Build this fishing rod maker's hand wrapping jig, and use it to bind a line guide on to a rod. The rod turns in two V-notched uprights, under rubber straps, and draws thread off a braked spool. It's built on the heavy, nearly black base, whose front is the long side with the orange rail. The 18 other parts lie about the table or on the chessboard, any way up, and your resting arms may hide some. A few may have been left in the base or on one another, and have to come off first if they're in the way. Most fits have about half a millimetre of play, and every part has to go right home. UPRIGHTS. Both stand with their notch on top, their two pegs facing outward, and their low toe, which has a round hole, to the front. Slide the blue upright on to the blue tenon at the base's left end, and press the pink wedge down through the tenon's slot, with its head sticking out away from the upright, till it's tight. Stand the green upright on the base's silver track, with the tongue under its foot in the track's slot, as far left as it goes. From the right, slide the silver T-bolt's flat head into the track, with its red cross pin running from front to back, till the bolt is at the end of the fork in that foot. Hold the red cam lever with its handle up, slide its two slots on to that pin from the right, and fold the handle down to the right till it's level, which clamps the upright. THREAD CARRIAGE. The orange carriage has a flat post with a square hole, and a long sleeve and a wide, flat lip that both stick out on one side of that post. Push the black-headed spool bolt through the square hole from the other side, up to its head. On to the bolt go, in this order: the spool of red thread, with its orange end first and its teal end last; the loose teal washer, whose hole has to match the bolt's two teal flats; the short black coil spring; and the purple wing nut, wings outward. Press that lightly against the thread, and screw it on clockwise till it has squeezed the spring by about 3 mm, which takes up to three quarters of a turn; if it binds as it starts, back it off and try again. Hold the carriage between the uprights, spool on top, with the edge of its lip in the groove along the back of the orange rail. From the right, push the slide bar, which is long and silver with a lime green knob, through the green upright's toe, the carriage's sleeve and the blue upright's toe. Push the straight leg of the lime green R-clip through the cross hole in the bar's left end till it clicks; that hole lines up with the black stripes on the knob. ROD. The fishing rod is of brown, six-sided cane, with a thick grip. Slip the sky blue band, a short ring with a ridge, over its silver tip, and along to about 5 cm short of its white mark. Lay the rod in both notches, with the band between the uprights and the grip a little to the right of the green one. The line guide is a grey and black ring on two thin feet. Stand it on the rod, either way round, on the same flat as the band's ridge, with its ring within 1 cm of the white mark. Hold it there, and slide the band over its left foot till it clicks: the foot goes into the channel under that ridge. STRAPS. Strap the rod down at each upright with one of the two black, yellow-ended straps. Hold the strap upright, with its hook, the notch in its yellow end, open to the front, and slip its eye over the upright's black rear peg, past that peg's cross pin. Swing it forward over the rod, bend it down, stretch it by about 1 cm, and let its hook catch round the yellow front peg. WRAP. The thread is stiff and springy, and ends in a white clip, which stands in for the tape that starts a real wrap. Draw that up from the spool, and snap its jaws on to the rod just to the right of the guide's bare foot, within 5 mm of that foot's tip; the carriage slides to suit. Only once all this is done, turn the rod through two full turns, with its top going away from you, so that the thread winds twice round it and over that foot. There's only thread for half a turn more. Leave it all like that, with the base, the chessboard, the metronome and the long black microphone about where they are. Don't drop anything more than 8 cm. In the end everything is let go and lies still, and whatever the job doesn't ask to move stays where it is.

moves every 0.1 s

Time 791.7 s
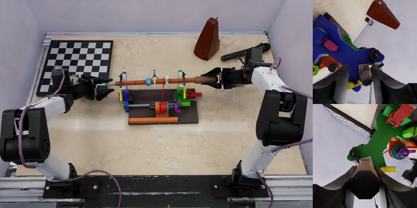C561 R544706387429564531504547412028 L454708386568542560498419559036

R501505491466503500490 L503480503538503500500
R501504490465503500490 L503481501537504500500
R501504489465503500490 L503482502538504501500
R501503489467503500490 L503482502538503501500
